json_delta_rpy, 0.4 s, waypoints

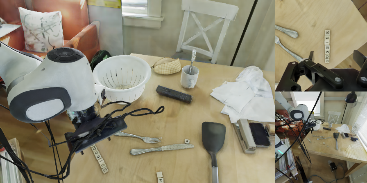R 359 -15 133, -1 -1 -100, -100 0 1, 88. Camera 318 -369 680, 36 63 -69, 85 -53 -3

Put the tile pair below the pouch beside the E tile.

{"arm": {"position": {"x": -0.4, "y": -2.3, "z": 1.7}, "rotation": {"roll": 0.2, "pitch": 0.0, "yaw": 0.1}}}
